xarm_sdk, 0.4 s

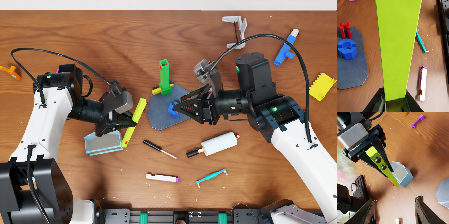R 275 3 269, 12 89 -44, 71 -39 -59, 36. L 255 136 188, -5 -81 -58, -96 -13 26, 14. Camera 29 36 909, 33 0 -94, 0 -100 0
right.set_servo_cartesian([274.7, 3.2, 269.2, -126.8, -42.7, 19.1])
right.set_gripper_position(334)
left.set_servo_cartesian([255.2, 135.6, 188.0, 156.1, -50.6, -63.3])
left.set_gripper_position(129)

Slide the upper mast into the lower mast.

right.set_servo_cartesian([274.0, 10.0, 269.2, -129.1, -56.7, 33.1])
right.set_gripper_position(331)
left.set_servo_cartesian([256.8, 109.6, 184.2, 156.7, -58.1, -68.9])
left.set_gripper_position(0)
